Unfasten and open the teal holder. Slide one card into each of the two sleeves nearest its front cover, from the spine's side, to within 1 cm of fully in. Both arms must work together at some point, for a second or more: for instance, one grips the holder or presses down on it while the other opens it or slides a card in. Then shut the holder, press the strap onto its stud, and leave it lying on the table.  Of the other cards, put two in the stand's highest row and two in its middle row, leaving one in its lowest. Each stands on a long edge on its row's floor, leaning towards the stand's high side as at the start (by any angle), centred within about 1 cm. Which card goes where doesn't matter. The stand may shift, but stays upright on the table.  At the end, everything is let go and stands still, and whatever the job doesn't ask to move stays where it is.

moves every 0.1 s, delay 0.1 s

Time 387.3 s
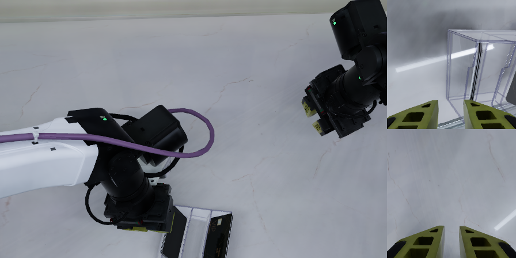C555 R553644356482594530545535418014 L486664314522597494597478487025

L517502500501505486500
L515504499501504489500
L513506499501504491500
L510506499501504492500
L508505498500504494500
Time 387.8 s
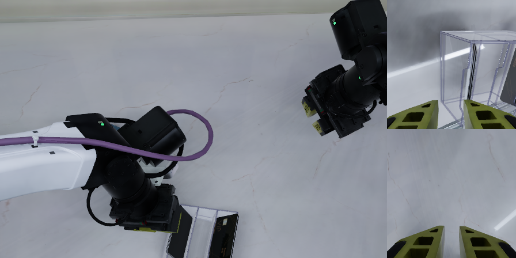C555 R553644356482594530545535418014 L489665314529595494594470485025

L507505497500504494500
L506505497500503495500
L505505497500503495500
L505505497500504495500
L504505497500503496500
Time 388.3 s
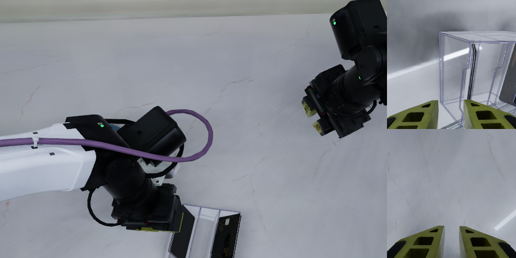C555 R553644356482594530545535418014 L490665314531595494594468485025

L503505497500503497500
L501505497
L499504497
L498504498
L497504498
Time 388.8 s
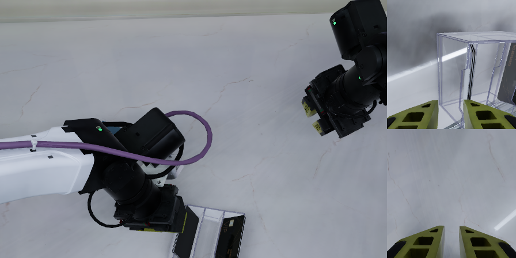C555 R553644356482594530545535418014 L492665314536593494592464482025

L497504498
L497504498
L497504497
L497504498
L496504498
L497500499500500501500
L499495500500499500500
L501494500501499499500
L503492501
L507492501
L510492502
L510492502
L512494502500499499500
L513497503499499500500
L513497503
L513500503499499501500
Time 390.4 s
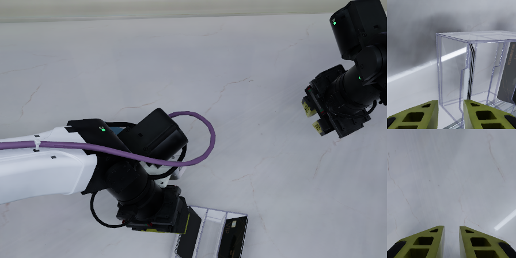C555 R553644356482594530545535418014 L493665314536593494591464481025

L511503501498499502500
L510503501498499502500
L507503501498498502500
L504503500499498503500
L503503500499498503500
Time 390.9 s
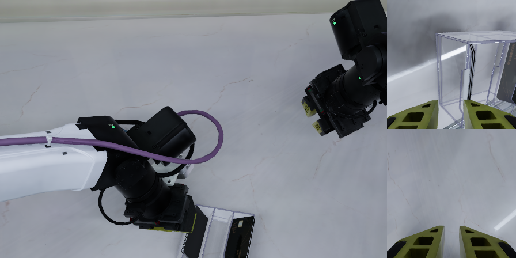C555 R553644356482594530545535418014 L496665314536593492591463480025

L503503500499498503500
L503503501499498502500
L503503501499498502500
L503503500499498503500
L503503500499498503500
L503503500499498503500
L503503501499498502500
L503503501499498502500
L503503500499498502500
L503503500499498503500
L501499500500497502500
L498496500501497501500
L496492501502497499500
L495489501503497498500
L495488501503497498500
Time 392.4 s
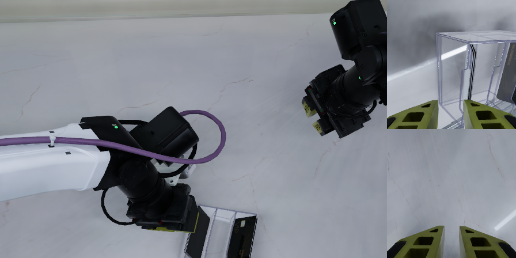C555 R553644356482594530545535418014 L497665314536593492591463481025

L496487501503498498500
L497487502503498498500
L498486503503498498500
L498486503503498498500
L498486503503498498500
L498486502503498498500
L498486502503498498500
L498487502503498497500
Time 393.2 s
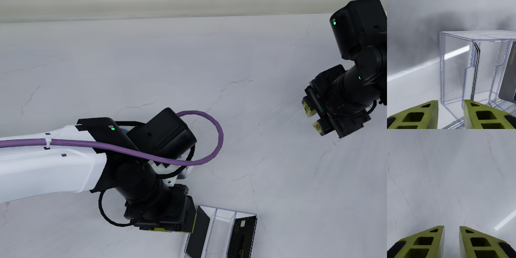C555 R553644356482594530545535418014 L496665314536593494591463482025

L499491502
L499497501
hold
hold
hold
L500502502500501501520
